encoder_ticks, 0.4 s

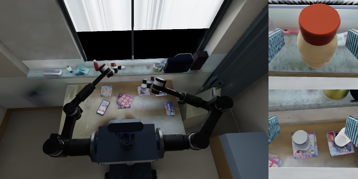R joints 7 50 -105 52 77 73, 572 -220 320, 72 -6 -69, -9 -100 0, 83. L joints 1 95 -33 126 -53 129, 782 123 265, 75 1 -66, 1 -100 0, 82. Camera -133 -28 1413, 49 -3 -87, -5 -100 1
2126,2615,858,2644,2926,2884,83,2061,3124,1670,3483,1441,3518,82

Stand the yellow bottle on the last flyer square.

2126,2615,858,2644,2926,2884,84,2062,3128,1675,3483,1442,3518,81
